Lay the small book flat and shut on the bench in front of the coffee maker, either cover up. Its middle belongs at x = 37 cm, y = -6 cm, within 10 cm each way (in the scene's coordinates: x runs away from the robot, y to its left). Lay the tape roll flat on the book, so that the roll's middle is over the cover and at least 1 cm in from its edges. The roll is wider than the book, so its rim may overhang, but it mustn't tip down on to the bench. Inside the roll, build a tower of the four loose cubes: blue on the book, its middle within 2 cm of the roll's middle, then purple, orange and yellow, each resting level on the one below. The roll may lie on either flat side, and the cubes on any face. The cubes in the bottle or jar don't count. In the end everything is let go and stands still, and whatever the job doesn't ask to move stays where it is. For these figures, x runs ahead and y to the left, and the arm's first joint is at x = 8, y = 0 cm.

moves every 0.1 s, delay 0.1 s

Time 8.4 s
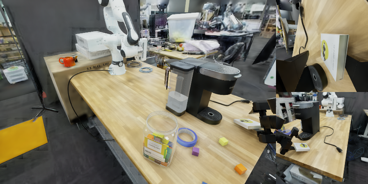C530 R644623382505564577501577436089

hold
hold
hold
hold
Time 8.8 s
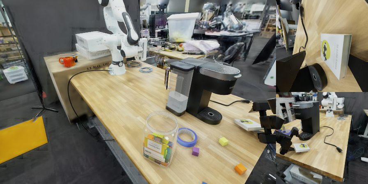C530 R644623381505564577501577436086

R500504492494500500500
R500507484488500500500
R500499478484500499500
R500489476483500499500
R485474478489488496500
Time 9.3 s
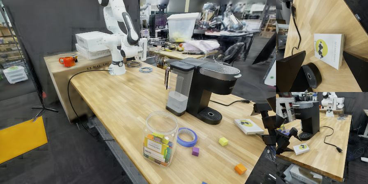C530 R644623375506575565502565424086

R470464480496475493500
R452478480500459489488
R442499477501450486488
R435508480503446484490
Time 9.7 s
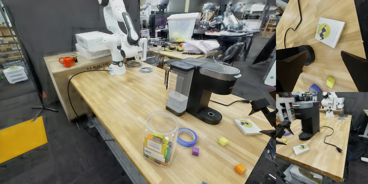C530 R628614365486580559547558433069

R434508483504446483500
R433506492505447481489
R433505497506447480500
R434503505507449479489
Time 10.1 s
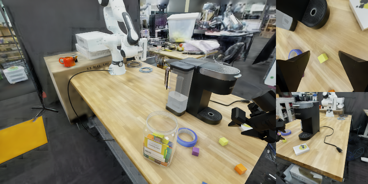C530 R605617361468582547588545482060

R435502510508451479500
R437501517507452480490
R439500522507453480500
R444499525505457482492
